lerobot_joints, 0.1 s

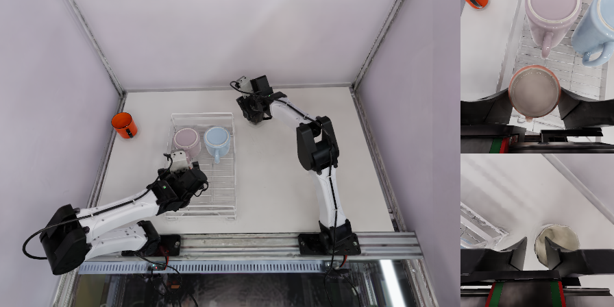R joints 24 133 110 -23 -8 -14, 538 -52 89, 58 40 -71, 63 -77 9, 42. L joints -52 61 29 -27 -48 -49, 220 198 101, 80 17 -58, 21 -98 -1, 84. Camera -180 -4 953, 51 3 -86, 0 -100 -4
{"right_j1.pos": 23.7, "right_j2.pos": 132.9, "right_j3.pos": 109.7, "right_j4.pos": -22.7, "right_j5.pos": -7.7, "right_j6.pos": -14.4, "right_grip.pos": 48, "left_j1.pos": -51.9, "left_j2.pos": 60.7, "left_j3.pos": 29.3, "left_j4.pos": -27.2, "left_j5.pos": -47.5, "left_j6.pos": -49.0, "left_grip.pos": 95}

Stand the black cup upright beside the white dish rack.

{"right_j1.pos": 23.7, "right_j2.pos": 132.9, "right_j3.pos": 109.7, "right_j4.pos": -22.7, "right_j5.pos": -7.7, "right_j6.pos": -14.4, "right_grip.pos": 42, "left_j1.pos": -51.9, "left_j2.pos": 60.7, "left_j3.pos": 29.3, "left_j4.pos": -27.2, "left_j5.pos": -47.6, "left_j6.pos": -49.0, "left_grip.pos": 54}
